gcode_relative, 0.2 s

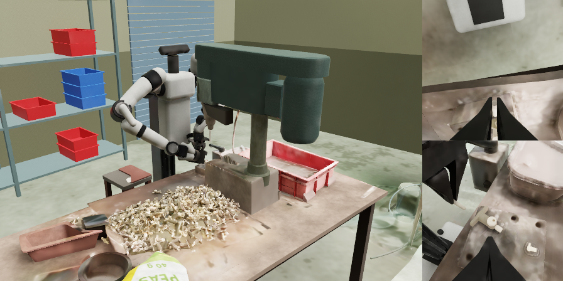R 233 -17 82, -33 80 -50, 93 38 0, 0. L 147 37 61, 6 -1 -100, 21 98 0, 5. Camera 1577 -1185 832, -69 63 -34, 67 74 0

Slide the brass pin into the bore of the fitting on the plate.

T1 G91 G1 X-1.0 Y4.0 Z-1.3
T2 G91 G1 X0.0 Y0.0 Z0.0 A0.0 B0.0 C0.0 S0.0
